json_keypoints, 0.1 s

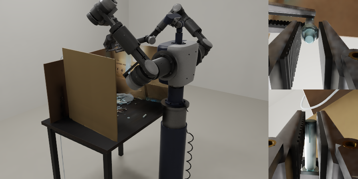R 595 -21 478, 53 82 -20, -53 14 -83, 10. L 560 17 507, 69 -49 -53, 43 87 -25, 15. Camera -712 1445 870, 55 -76 -34, -81 -59 0
{"right": {"points": [530.5, -119.1, 501.7, 602.5, -22.7, 490.1, 586.5, -18.4, 465.1]}, "left": {"points": [477.5, 76.4, 571.2, 567.6, 32.7, 502.8, 552.4, 2.0, 511.5]}}

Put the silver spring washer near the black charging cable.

{"right": {"points": [530.1, -118.5, 502.5, 599.3, -21.2, 486.6, 588.7, -18.4, 470.0]}, "left": {"points": [472.1, 81.0, 576.4, 561.5, 35.9, 508.4, 547.6, 7.8, 516.4]}}
